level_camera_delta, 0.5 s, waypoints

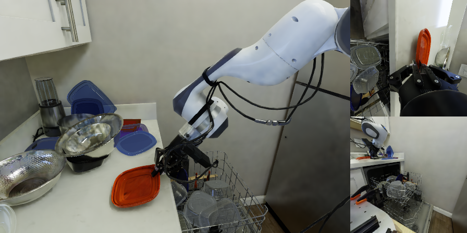R -65 473 554, -66 71 -25, -68 -70 -19, 10. Camera 515, 0 40 91, 100 -1 0

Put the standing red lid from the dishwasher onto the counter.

R501502503500501499491
